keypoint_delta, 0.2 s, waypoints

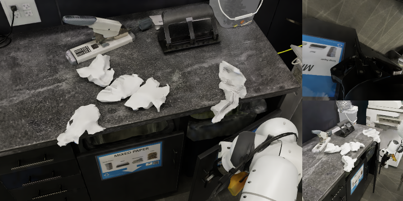R 247 1330 646, -23 94 23, -72 -1 -69, 13. Camera 1036, 0 79 62, 100 0 0

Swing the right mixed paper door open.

R551497448488503477512504490
